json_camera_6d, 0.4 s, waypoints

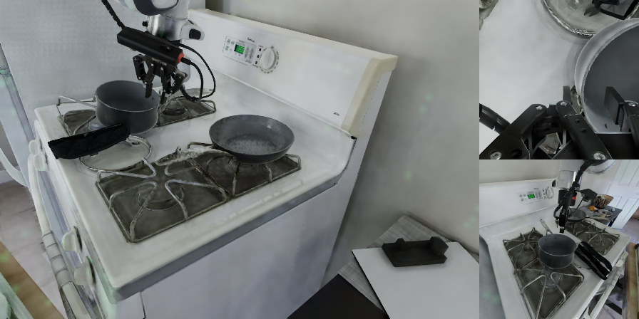R -222 -168 791, -29 74 60, -92 -39 4, 41. Camera 420, 6 -84 -55
{"arm": {"position": [-0.222, -0.168, 0.791], "rotation": [-0.264, 0.543, -0.797, -0.920, -0.389, 0.040], "gripper": 0.041}}

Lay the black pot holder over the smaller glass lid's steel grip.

{"arm": {"position": [-0.235, -0.129, 0.817], "rotation": [-0.352, 0.496, -0.794, -0.895, -0.427, 0.130], "gripper": 0.030}}
